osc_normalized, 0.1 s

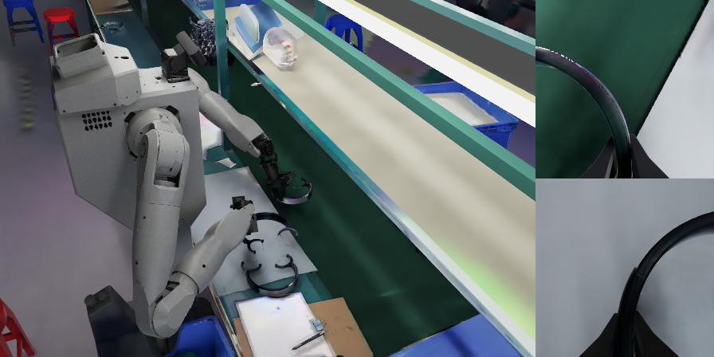R 258 -65 94, 11 54 -83, 98 -20 0, 12. L 486 99 69, 20 -41 -89, -88 -47 1, 12. Camera -184 -1433 1304, 31 77 -56, 93 -37 0

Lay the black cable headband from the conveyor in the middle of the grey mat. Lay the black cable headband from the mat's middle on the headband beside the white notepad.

[0.007, -0.043, -0.001, -0.006, -0.008, -0.017, 1.00, -0.065, -0.018, -0.006, 0.000, 0.007, -0.036, 1.00]
